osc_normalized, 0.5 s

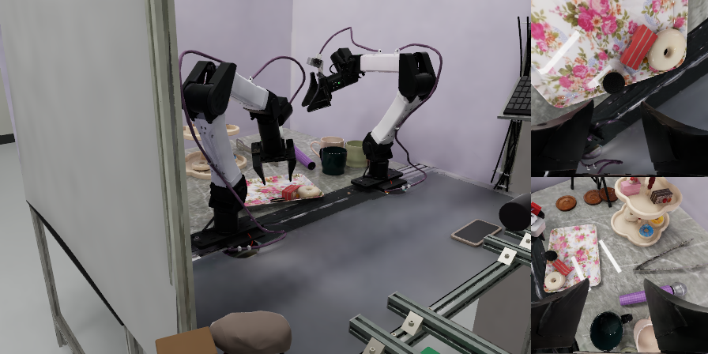R 251 -205 249, 47 81 -35, 86 -50 0, 87. L 77 72 95, 19 -33 -93, -62 -77 14, 70. Camera -881 879 583, 73 -58 -36, -62 -78 0

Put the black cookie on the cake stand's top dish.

[0.000, 0.000, 0.000, 0.000, 0.000, 0.000, -1.00, 0.004, -0.007, -0.014, -0.001, -0.004, -0.002, -0.63]
